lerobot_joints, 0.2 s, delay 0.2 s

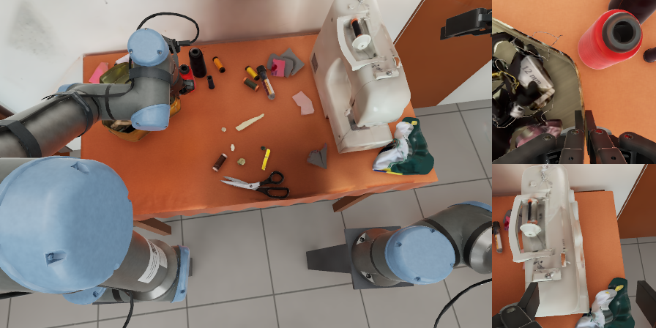R joints -72 -54 -111 -76 82 14, 376 -402 440, 50 2 -86, 3 -100 -1, 87. L joints -93 -98 -126 -32 93 -7, 495 203 95, 26 4 -97, 7 -100 -2, 4. Camera 1 18 864, 32 -2 -95, -5 -100 0
{"right_j1.pos": -71.5, "right_j2.pos": -53.6, "right_j3.pos": -110.9, "right_j4.pos": -76.2, "right_j5.pos": 82.3, "right_j6.pos": 14.2, "right_grip.pos": 100, "left_j1.pos": -93.3, "left_j2.pos": -97.5, "left_j3.pos": -126.1, "left_j4.pos": -31.5, "left_j5.pos": 93.2, "left_j6.pos": -7.5, "left_grip.pos": 4}

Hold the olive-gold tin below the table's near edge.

{"right_j1.pos": -71.5, "right_j2.pos": -53.6, "right_j3.pos": -110.9, "right_j4.pos": -76.2, "right_j5.pos": 82.3, "right_j6.pos": 14.2, "right_grip.pos": 100, "left_j1.pos": -100.7, "left_j2.pos": -83.0, "left_j3.pos": -139.0, "left_j4.pos": -32.8, "left_j5.pos": 91.7, "left_j6.pos": 0.9, "left_grip.pos": 0}
